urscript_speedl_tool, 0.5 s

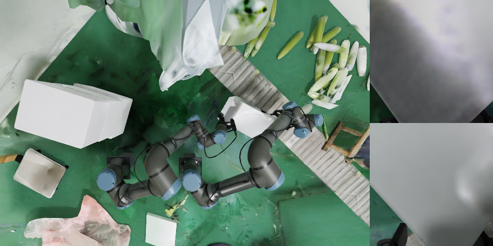R 627 1406 -117, -56 83 -6, -27 -11 96, 76. L 280 1404 -117, 27 93 27, 32 17 -93, 75. Camera 1565, 0 99 -10, 100 0 0

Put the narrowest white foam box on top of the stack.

speedl(in_tool([0.008, 0.010, -0.006, -0.01, 0.00, 0.01]), a=5) # right
rq_move(68) # right
speedl(in_tool([0.003, -0.015, -0.008, 0.00, 0.00, 0.01]), a=5) # left
rq_move(70) # left
